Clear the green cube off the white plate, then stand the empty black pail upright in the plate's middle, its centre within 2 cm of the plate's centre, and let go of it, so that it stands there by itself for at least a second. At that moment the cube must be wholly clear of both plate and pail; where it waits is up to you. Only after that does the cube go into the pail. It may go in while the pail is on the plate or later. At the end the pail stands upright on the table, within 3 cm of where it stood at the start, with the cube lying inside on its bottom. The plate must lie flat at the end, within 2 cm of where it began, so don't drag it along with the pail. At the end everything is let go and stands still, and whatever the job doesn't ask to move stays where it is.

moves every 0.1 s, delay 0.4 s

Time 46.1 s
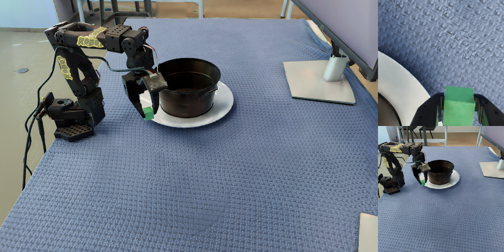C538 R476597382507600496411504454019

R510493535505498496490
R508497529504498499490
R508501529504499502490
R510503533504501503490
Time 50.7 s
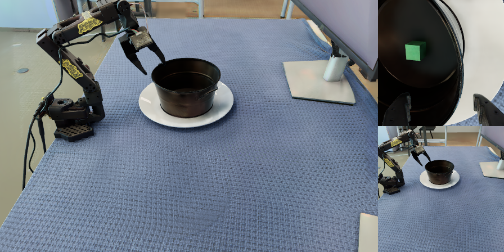C538 R474590410524597507410525463041

R503510500
R503508500
R502507500
R503507500
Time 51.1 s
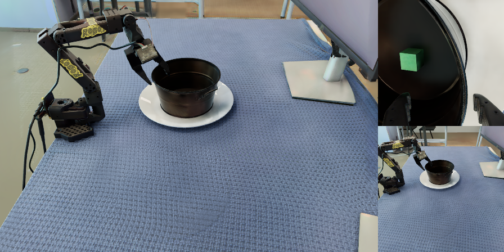C538 R476596410524597507410525463041

R503508500499500502500
R502507500
R501503500
hold
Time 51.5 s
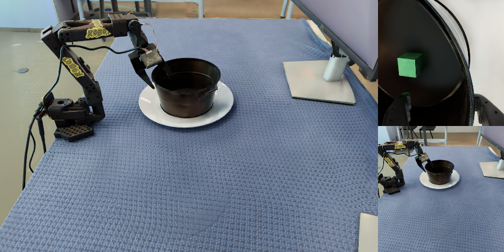C538 R478599411523597506410524463041

hold
hold
R500500499500501500460
R500500500500501500460
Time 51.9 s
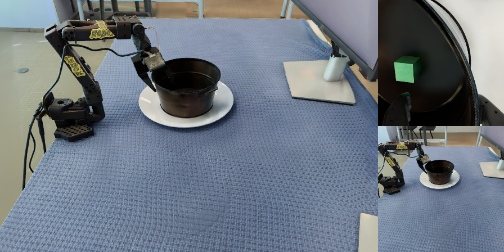C538 R478601411521598506410522463041

R500500500500500500471
R500500500500500500491
hold
hold
hold
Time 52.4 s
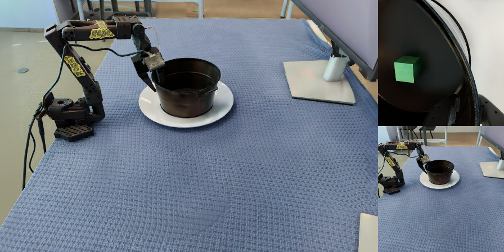C538 R478601411521598506410522463006

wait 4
R499481501501499498498
R497462503502498495498
R491466511502492495498
R491472520504486492498
R484485524502481495498
R482492524502480496498
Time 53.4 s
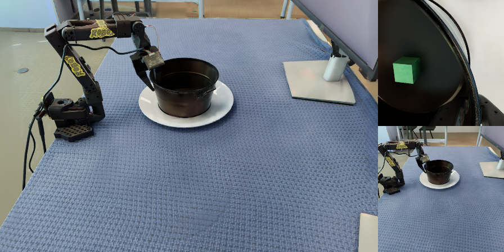C538 R476599410516599504409517463003

R481493524502480497498
R479495523501480498498
R480495523502480498498
R480495523503480498498
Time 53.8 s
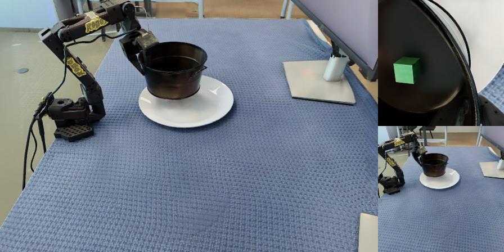C538 R471592417518598509418520446003

R479495523503480498498
R478495524503480499498
R480501524502482499498
R484505522502485499498
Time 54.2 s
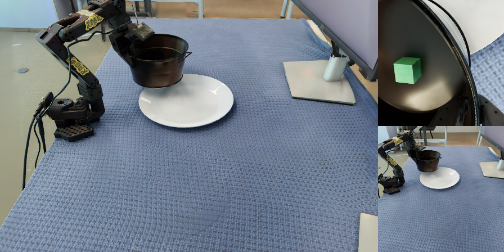C538 R462591426514598513436519425003

R491503515503491499498
R496506508502496499498
R499510506502498499498
R499510505
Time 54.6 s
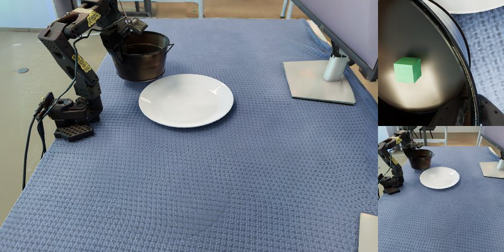C538 R453593434509598515458518411003

R500507505501499500498
R500504505
R499504504
R499504504
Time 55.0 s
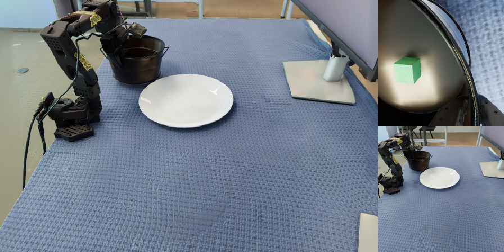C538 R451598437508599514464516408003

R499505503501499500498
R499505503
R499503502
R499501502
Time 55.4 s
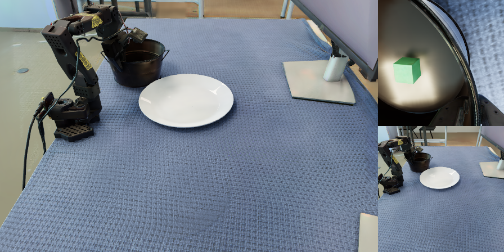C538 R451600438508599515464517408003

R499500502
R499499502
R499499502
R499499502
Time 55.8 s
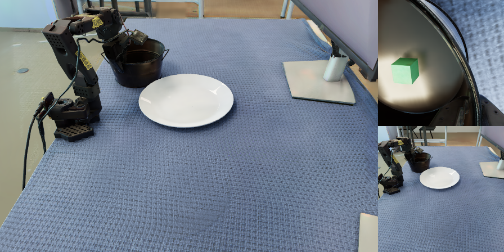C538 R451602439508598516464518408003

hold
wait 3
R500500500500499500540
R500500500499500500540
R500500499499500500531
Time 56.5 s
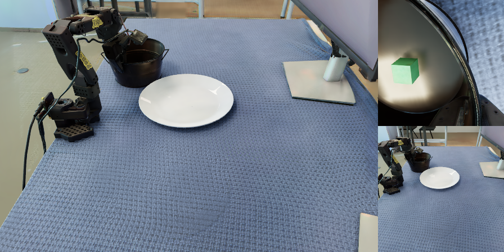C538 R451602439508598517464519408003

R500500498499500500512
R500500499
hold
hold
hold
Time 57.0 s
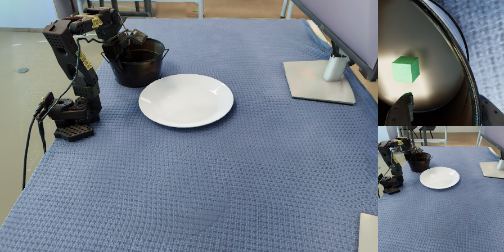C538 R451602439508598517465519408040

R498481492501500499500
R496461484503500499500
R497456487510500496500
R497462488511500495500
R499479493507501497500
R501493498503501499500
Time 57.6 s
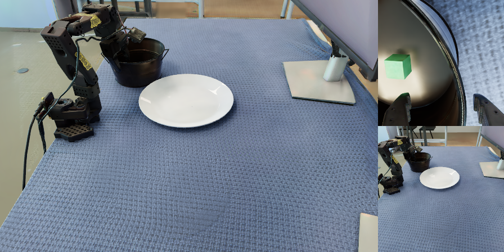C538 R450597436508598516465517408041

hold
hold
hold
hold
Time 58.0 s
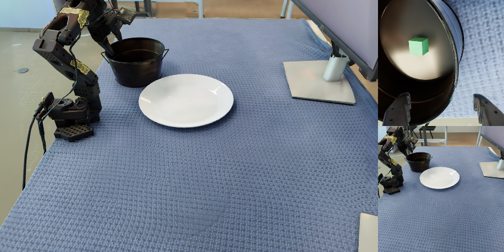C538 R448585433512596527467530410041

hold
hold
hold
hold
hold
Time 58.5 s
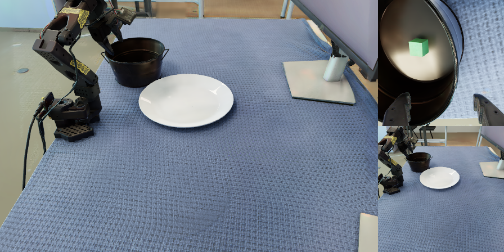C538 R449585433512596527466530411041

hold
hold
hold
hold
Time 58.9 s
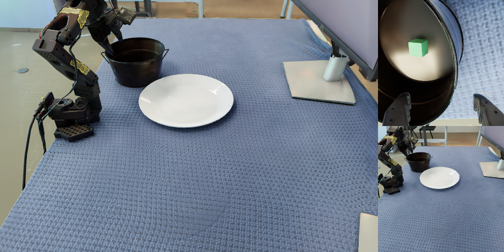C538 R449585433512596527466529411041

done
